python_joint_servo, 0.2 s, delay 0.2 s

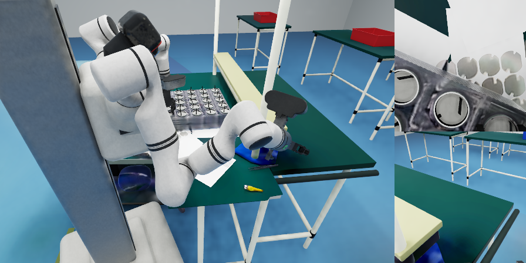R joints 12 115 -44 -115 -130 -93 147, 426 -314 204, 77 24 -58, 30 -95 0, 62. L joints -29 -76 116 127 113 102 -161, 208 238 89, 1 0 -100, -100 -9 -1, 47. Camera -70 -654 629, 36 73 -58, 90 -44 0
right.servo_j([0.216, 2.007, -0.767, -1.999, -2.273, -1.624, 2.570])
right.gripper.move(0.062)
left.servo_j([-0.510, -1.325, 2.018, 2.210, 1.975, 1.787, -2.805])
left.gripper.move(0.047)

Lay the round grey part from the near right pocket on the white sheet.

left.servo_j([-0.537, -1.302, 1.970, 2.233, 1.911, 1.821, -2.837])
left.gripper.move(0.037)
